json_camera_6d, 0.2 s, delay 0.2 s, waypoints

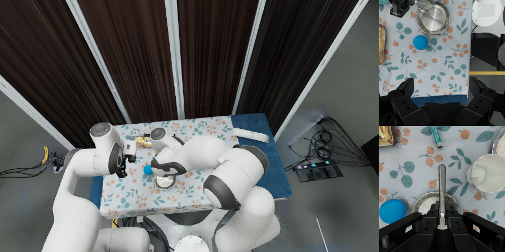R -120 202 1217, 5 52 86, 97 18 -17, 7. L -299 188 1011, 2 54 84, 6 84 -54, 85. Camera 1254, -2 -55 -84
{"right": {"position": [-0.120, 0.202, 1.217], "rotation": [0.245, -0.837, 0.489, 0.968, 0.183, -0.172], "gripper": 0.007}, "left": {"position": [-0.299, 0.188, 1.011], "rotation": [0.998, -0.064, 0.018, 0.064, 0.839, -0.540], "gripper": 0.085}}

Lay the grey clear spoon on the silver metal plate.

{"right": {"position": [-0.145, 0.263, 1.215], "rotation": [0.255, -0.857, 0.448, 0.966, 0.206, -0.156], "gripper": 0.000}, "left": {"position": [-0.299, 0.188, 1.011], "rotation": [0.998, -0.064, 0.018, 0.064, 0.839, -0.540], "gripper": 0.085}}
